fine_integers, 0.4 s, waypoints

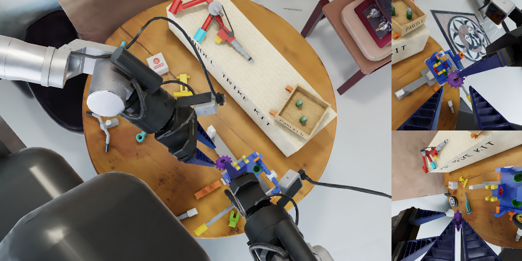R 282 -11 250, 27 75 -60, -10 -60 -79, 13. L 272 31 266, 25 -76 -59, -58 -61 54, 46. Camera 166 -33 1312, 11 12 -99, 74 -67 0
28199,-1125,24971,-22129,2631,-2447,1300,27165,3084,26561,22062,-5863,6276,4553

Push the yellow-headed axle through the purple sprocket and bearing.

28766,-1938,24305,-22522,4382,-2268,0,25435,2261,24827,22778,-5916,4604,4541
